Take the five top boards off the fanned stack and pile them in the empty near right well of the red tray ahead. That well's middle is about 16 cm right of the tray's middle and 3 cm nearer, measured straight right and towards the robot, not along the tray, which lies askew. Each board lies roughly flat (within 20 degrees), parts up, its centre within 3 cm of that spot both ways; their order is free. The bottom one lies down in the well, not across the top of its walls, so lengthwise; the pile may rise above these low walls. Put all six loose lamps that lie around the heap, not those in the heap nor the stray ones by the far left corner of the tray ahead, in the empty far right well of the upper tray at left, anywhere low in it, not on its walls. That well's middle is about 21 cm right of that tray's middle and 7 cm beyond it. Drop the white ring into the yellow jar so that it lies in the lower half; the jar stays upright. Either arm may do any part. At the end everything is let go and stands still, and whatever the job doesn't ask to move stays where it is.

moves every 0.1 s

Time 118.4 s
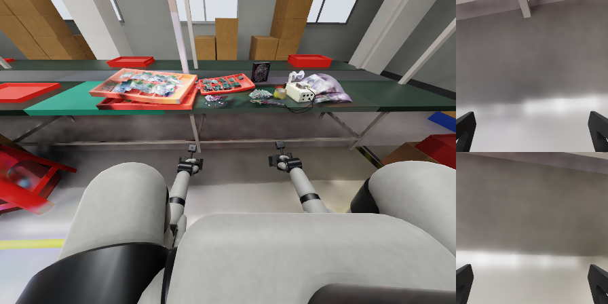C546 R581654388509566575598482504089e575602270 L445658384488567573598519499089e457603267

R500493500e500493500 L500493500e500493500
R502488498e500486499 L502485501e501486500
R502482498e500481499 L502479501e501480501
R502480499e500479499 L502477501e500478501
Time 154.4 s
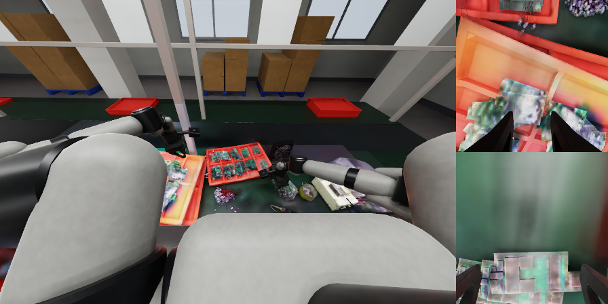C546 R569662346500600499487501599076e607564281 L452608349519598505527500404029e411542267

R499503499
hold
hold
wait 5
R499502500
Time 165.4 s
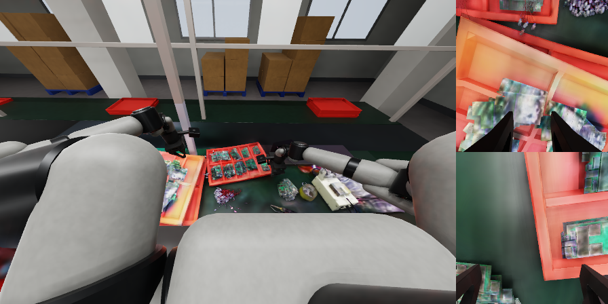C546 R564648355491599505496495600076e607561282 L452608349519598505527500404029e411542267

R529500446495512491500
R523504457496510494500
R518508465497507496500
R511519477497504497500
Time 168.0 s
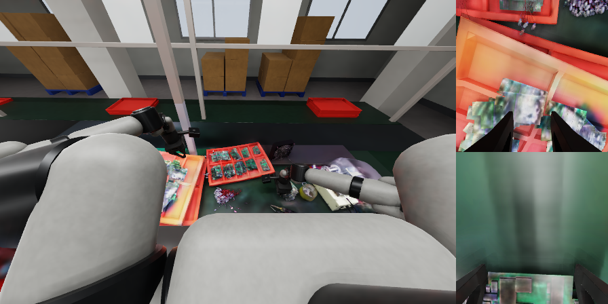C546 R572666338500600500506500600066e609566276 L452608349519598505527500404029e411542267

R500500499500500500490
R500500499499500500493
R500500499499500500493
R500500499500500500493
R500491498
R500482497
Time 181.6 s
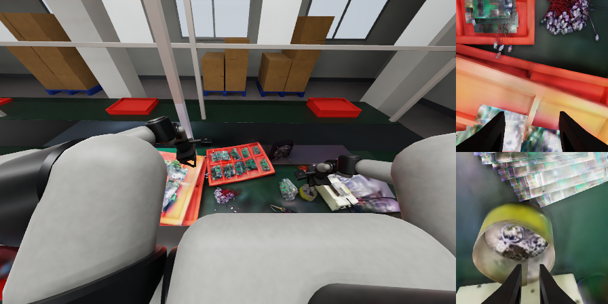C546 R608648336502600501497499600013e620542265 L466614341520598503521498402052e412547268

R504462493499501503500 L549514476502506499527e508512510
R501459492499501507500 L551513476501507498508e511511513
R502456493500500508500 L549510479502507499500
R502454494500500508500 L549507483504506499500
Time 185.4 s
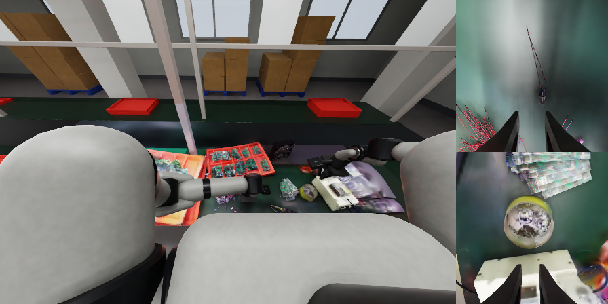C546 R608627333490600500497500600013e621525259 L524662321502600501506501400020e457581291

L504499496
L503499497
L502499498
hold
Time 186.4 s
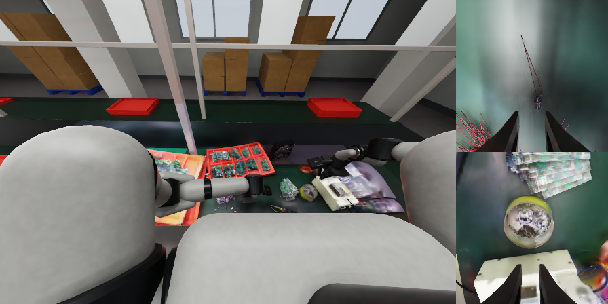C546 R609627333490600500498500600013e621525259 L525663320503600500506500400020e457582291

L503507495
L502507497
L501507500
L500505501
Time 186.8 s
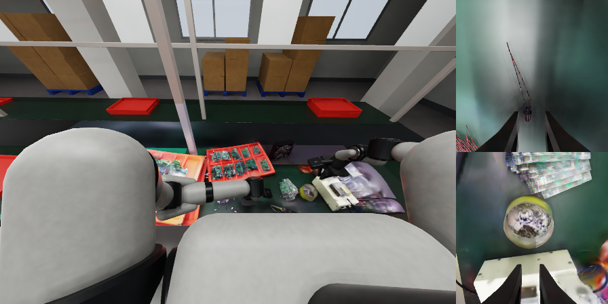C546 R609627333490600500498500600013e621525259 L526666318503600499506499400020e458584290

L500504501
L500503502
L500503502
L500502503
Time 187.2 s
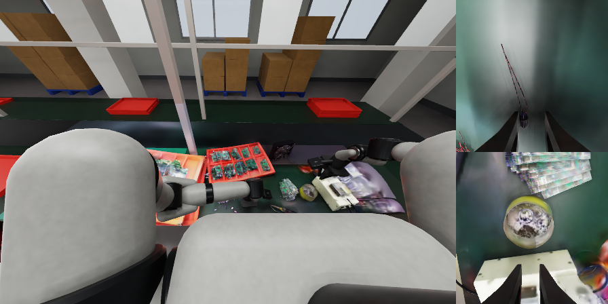C546 R609627333490600500498500600013e621525259 L526667317502600498506498400020e459584289

L500501503
L500501503
L500501503
L499501503
L500500500500500500500
hold
L500499500
L499498500
hold
L499499501
L500499501
L500499501500500500486
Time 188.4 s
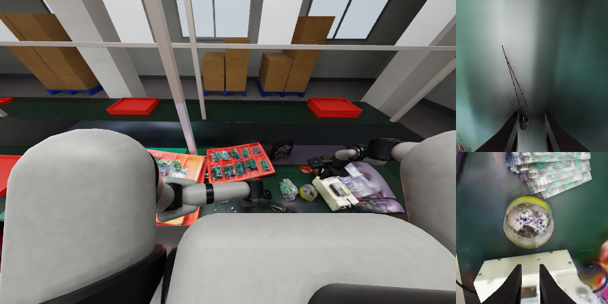C546 R609627333490600500498500600013e621525259 L526667317503600499506498400016e459585289

L500500501500500500486
L500500500500500500493
hold
hold
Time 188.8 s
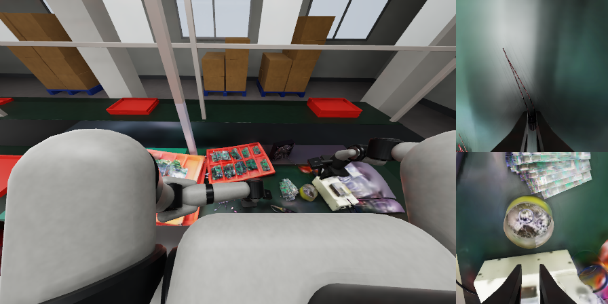C546 R609627333490600500498500600013e621525259 L526667317503600499506499400007e458584289

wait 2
L500488500500502500500
L500476500501504500500
L493457507503510501500
L483448513503513502500
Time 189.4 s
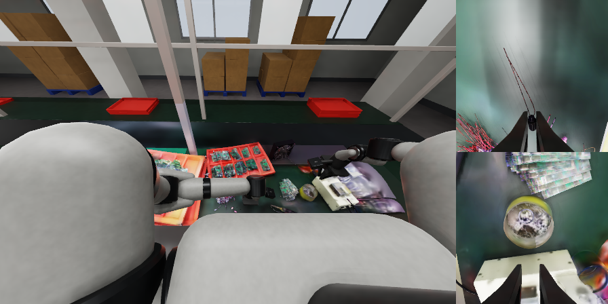C546 R609627333490600500498500600013e621525259 L526656317503600500496500400007e455577293

L464460526504518503500
L451476535505521504500
L436487538504519505500
L436488539504517504500
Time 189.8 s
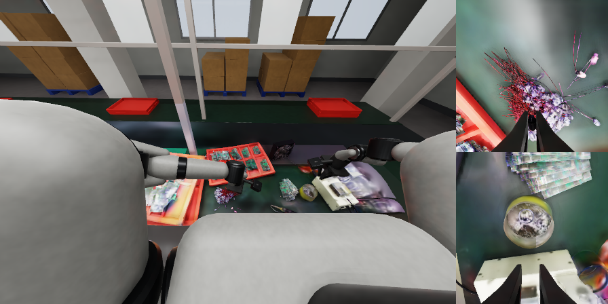C546 R609627333490600500498500600013e621525259 L509647329501600503467504406006e441556296

L438486541505516504500
L438487540504515504500
L436488540504516504500
L436487541504516503500
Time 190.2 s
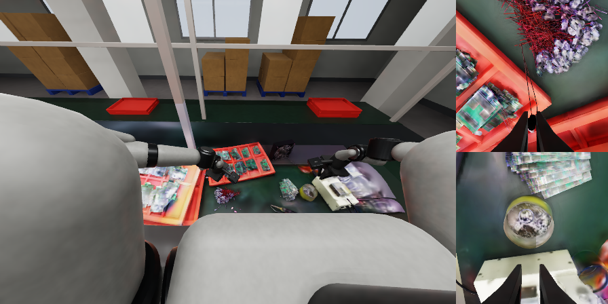C546 R609627333490600500498500600013e621525259 L486643343500600507444506417006e431543291

L437487541505517503500
L439489541505519503500
L440493540505518503500
L441494540505516502500
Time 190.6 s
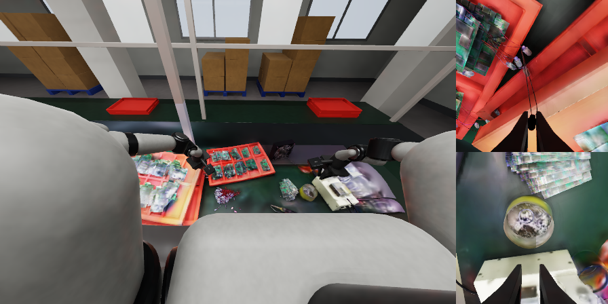C546 R609627333490600500498500600013e621525259 L462641358498599513424507436006e429538289

L447496536504518502500
L451499533504520502500
L474511521503518500500
L488521512502514500500
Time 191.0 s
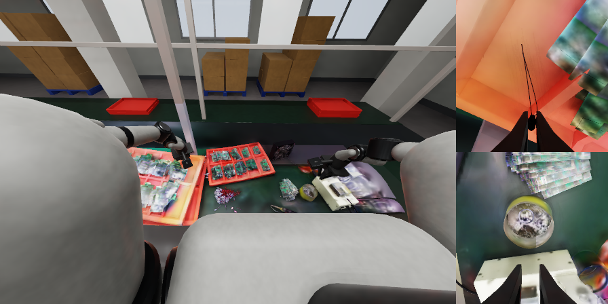C546 R609627333490600500498500600013e621525259 L442641370498598520410507457007e432541293

L501524503500509499500
L507522499500505499500
L506510501500503499508
L503502502500501499508
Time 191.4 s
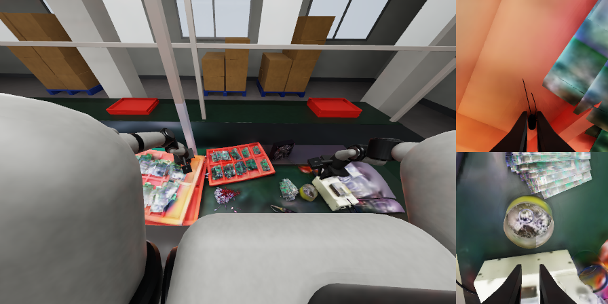C546 R609627333490600500498500600013e621525259 L443649370499598519407506463010e435546295

L502497503501500499506
L502497502
L501497502
L503497503
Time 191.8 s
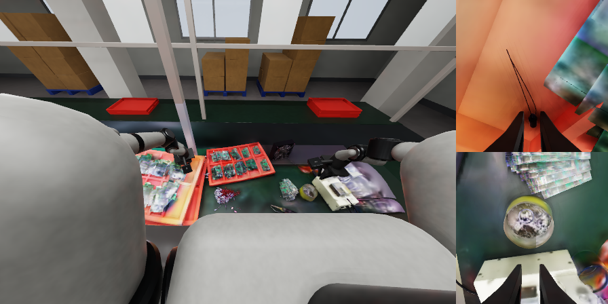C546 R609627333490600500498500600013e621525259 L443649370500598519407507463013e435547295

L503497502
L501498501
L500498502
L501499501
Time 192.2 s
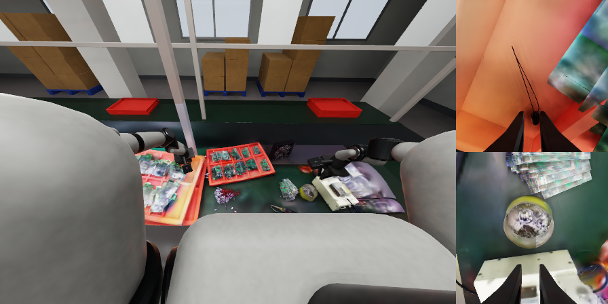C546 R609627333490600500498500600013e621525259 L444649370500598519407507464013e435546295

hold
hold
L503483497499497499500
L507467493498494499500
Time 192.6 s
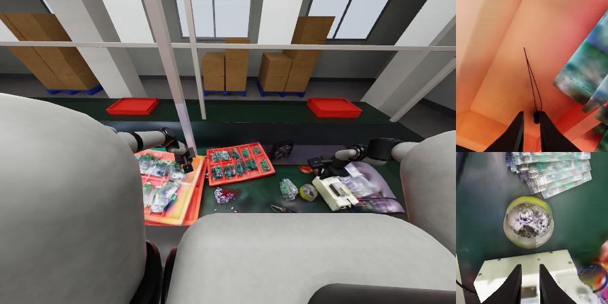C546 R609627333490600500498500600013e621525259 L446646369501598518408508462013e434544294

L519471481498489499508
L528485470497484500508
L538500455494484499505
L541503453494486498500
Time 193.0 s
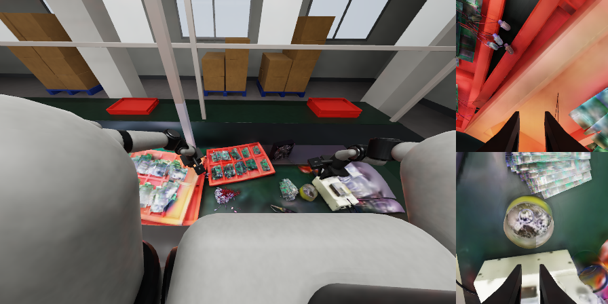C546 R609627333490600500498500600013e621525259 L460641357500599514418508444020e428537288

L542500457496487498500
L539500459496487499500
L542504457495487499500
L543507455495486499500
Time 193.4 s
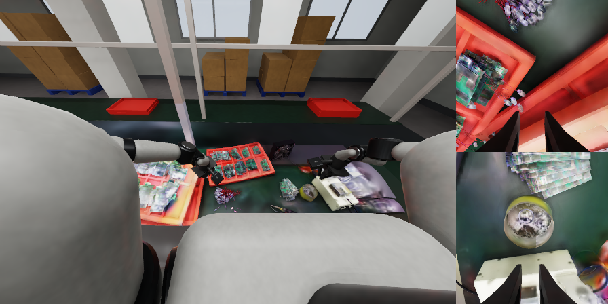C546 R609627333490600500498500600013e621525259 L476641342498599511431507428020e427537286

L544509455495486498500
L549511452494488497500
L549511452494489498500
L549510452494489498500e514534510
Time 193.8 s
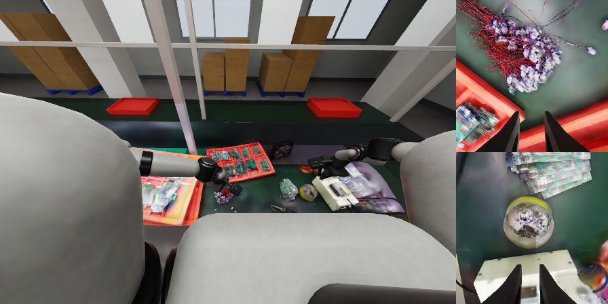C546 R609627333490600500498500600013e621525259 L493644325499600507446505416020e430544288

L547510454494488497500e516538508
L543511457494487497500
L534512468496491497500
L529513473497495497500
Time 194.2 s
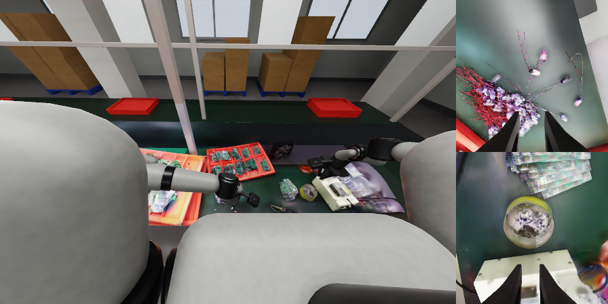C546 R609627333490600500498500600013e621525259 L508648312501600502460502408020e436558291

L516521482497495499500
L510527490497495499500
L502527495498496499500
L502522497
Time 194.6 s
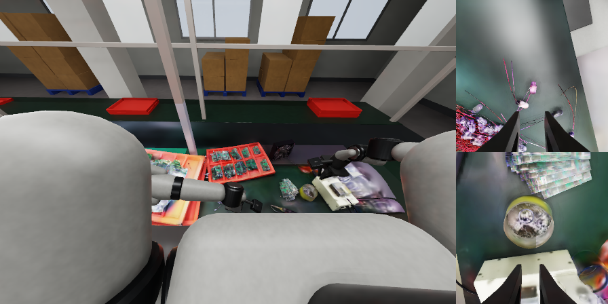C546 R609627333490600500498500600013e621525259 L511658309502600500466500406020e440566290

L503515497
L503510498
L503506499
L502505500
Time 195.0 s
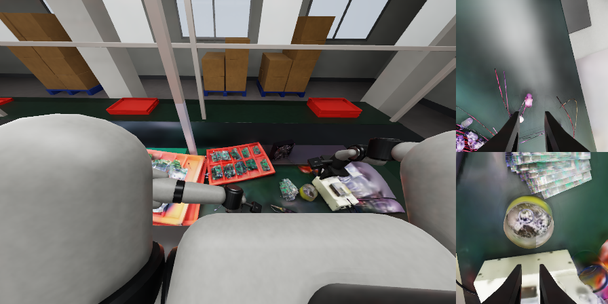C546 R609627333490600500498500600013e621525259 L511662308502600498466499406020e440569289

L502503500
L502501500
L502500501
L502500501
hold
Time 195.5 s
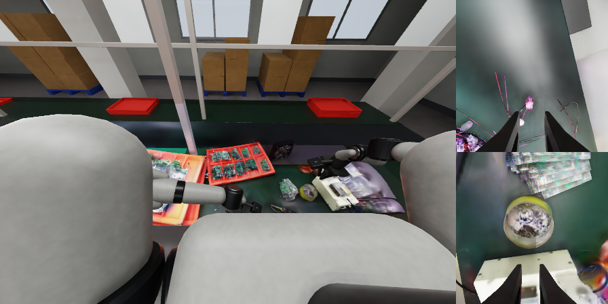C546 R609627333490600500498500600013e621525259 L511662308503600498466499406020e441569289

hold
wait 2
L501503501
L501506501499501501500
L501507501
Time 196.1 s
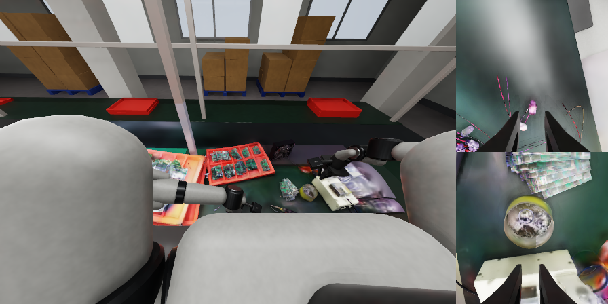C546 R609627333490600500498500600013e621525259 L511664309502600499465500406020e441570289

L501504500
L500504498
L500506498
L500505498
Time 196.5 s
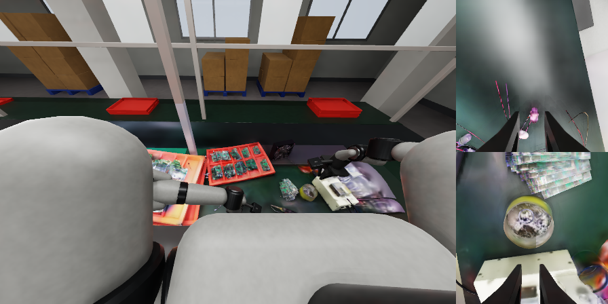C546 R609627333490600500498500600013e621525259 L512666308502600498465499406020e442571289

L500503498
L500502500
L500502500
L500502500
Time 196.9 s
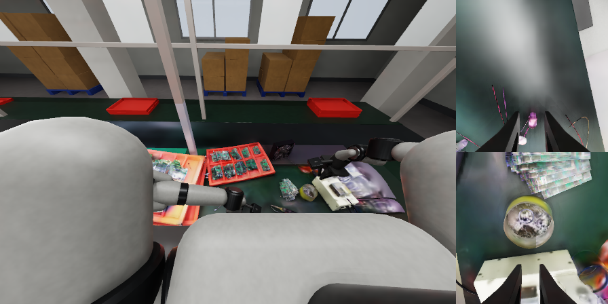C546 R609627333490600500498500600013e621525259 L512667308502600498465499406020e443572289

L500501499500500500486
L500500500500500500486
L500500500500500500494
hold
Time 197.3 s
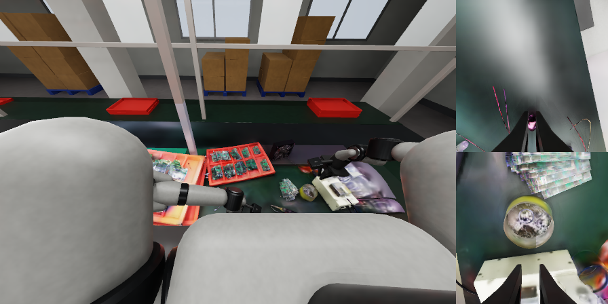C546 R609627333490600500498500600013e621525259 L512667308502600498465499406006e443572289

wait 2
L500489499500500500506
L500477499
L495458505
L486449510502499501500
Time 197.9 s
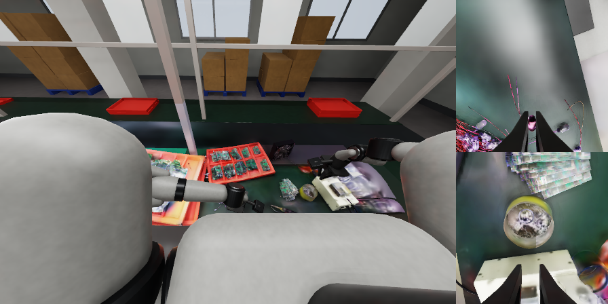C546 R609627333490600500498500600013e621525259 L513657310504600500464501407006e440566290

L467459523503498502500
L454474532502499502500
L443484540502498503500
L443485541502498502500
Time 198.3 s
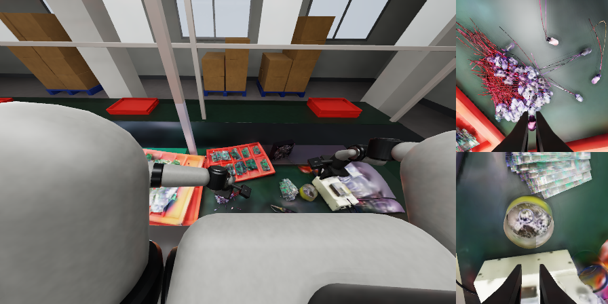C546 R609627333490600500498500600013e621525259 L497646323503600505464506407006e430553287

L445487539502498501500
L443488538502498502500
L444489538502498502500
L445488539502498502500
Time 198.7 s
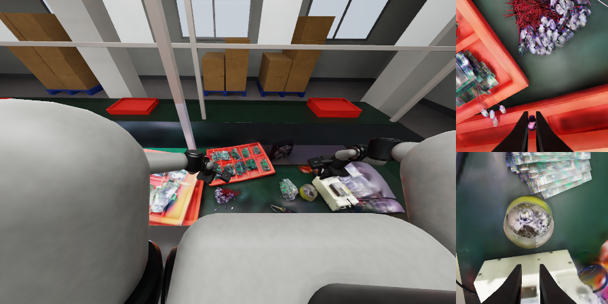C546 R609627333490600500498500600013e621525259 L477642340502600509464509407006e424544283

L446491539502498502500
L447494538501498501500
L451498535502498500500
L455500531502498501500
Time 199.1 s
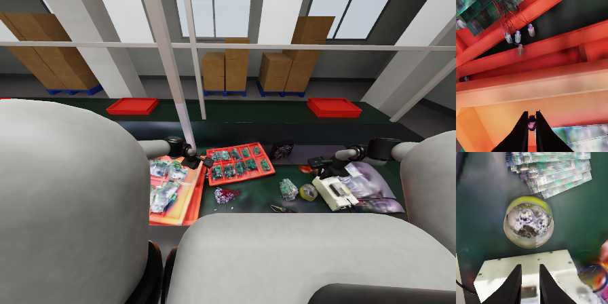C546 R609627333490600500498500600013e621525259 L456639357501599513466513407006e422542282

L471513517
L484523509501499500500
L501523503
L504520499
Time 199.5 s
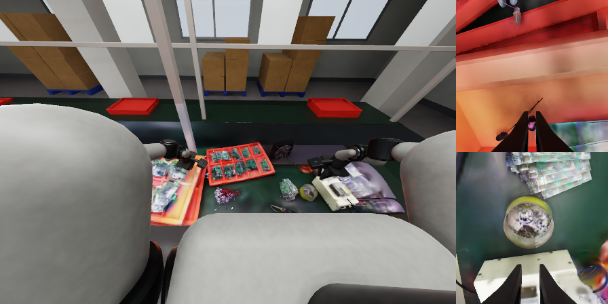C546 R609627333490600500498500600013e621525259 L450648359500599514467513407006e423546283

L502508501500500500514
L501501503501500500508
L500498502
L499497502
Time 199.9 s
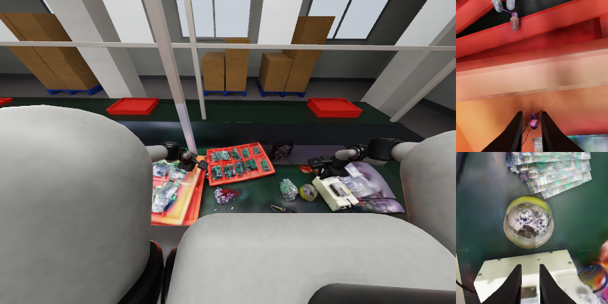C546 R609627333490600500498500600013e621525259 L450650360501599514467513407015e424547283

L499497502
L499497501
L499498501
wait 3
L505482497499497500500
L509465493499494499500
L527469479497487498506
L537487466496481498506
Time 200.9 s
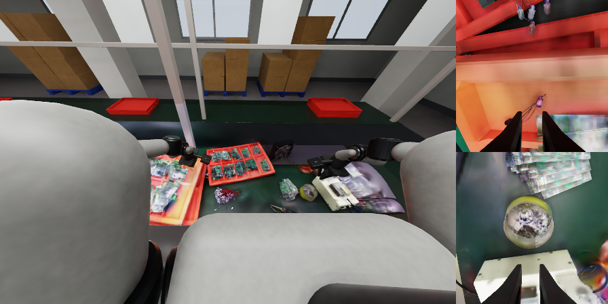C546 R609627333490600500498500600013e621525259 L456639357499599515480514403017e422543282

L550504451493483497505
L555508451494485497500
L556507455496485497500
L557509454495484496500
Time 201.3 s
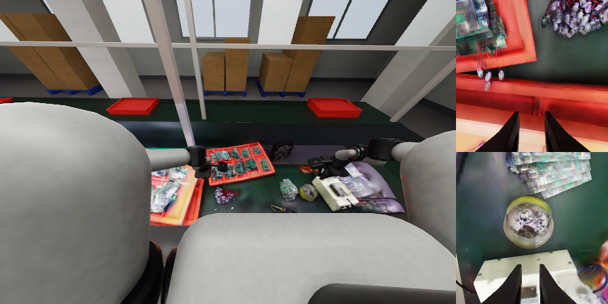C546 R609627333490600500498500600013e621525259 L476641339498600510505510401020e425549284

L557513451494486496500
L557514451495487496500
L556512454496488496500
L555512453494487496500
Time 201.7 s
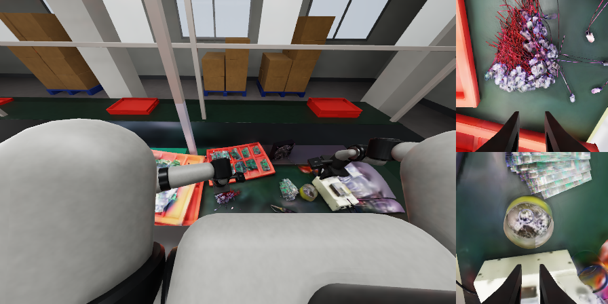C546 R609627333490600500498500600013e621525259 L495646323499600506525506403020e433568285

L544514461494490496500
L536513470496493496500
L518521485497493499500
L509528493497494499500
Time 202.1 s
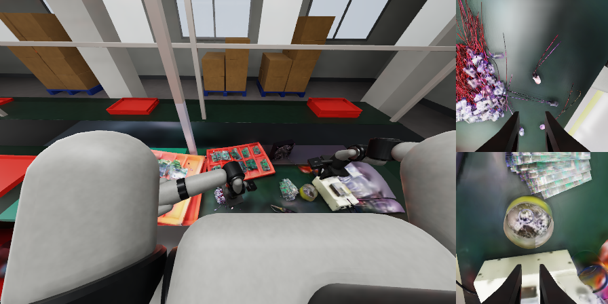C546 R609627333490600500498500600013e621525259 L507653313502600501536501407020e441581283

L505527495498497499500
L503521497
L503514498
L503509498
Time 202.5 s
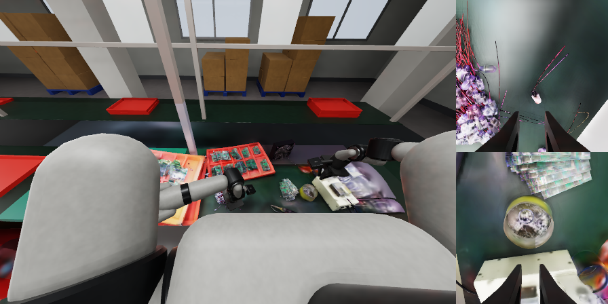C546 R609627333490600500498500600013e621525259 L507660314502600502538501407020e443583282

L503506497e502496505
L503506497e501495505
L502502498
L502499500
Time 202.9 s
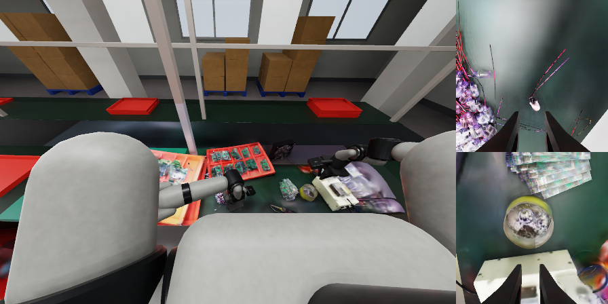C546 R609627333490600500498500600013e621525259 L507663313502600502537501407020e444583283

L502499498
L502499498
L502499498
L502499498
L502499499
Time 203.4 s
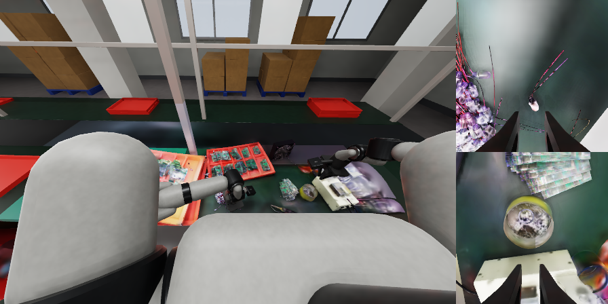C546 R609627333490600500498500600013e621525259 L507662313502600501538500407020e444582283

hold
hold
hold
L500503499
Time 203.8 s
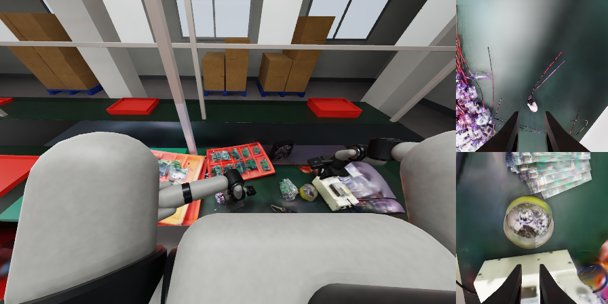C546 R609627333490600500498500600013e621525259 L508662313503600501538500407020e444583283

L500506498
L500507498
L501504499
L501504499
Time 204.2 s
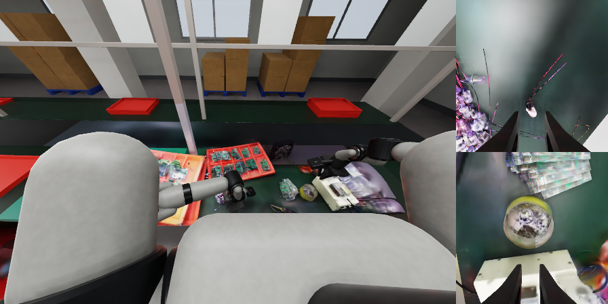C546 R609627333490600500498500600013e621525259 L508664313503600501538500407020e444583283

L501506499
L500506499
L500505499
L501504499
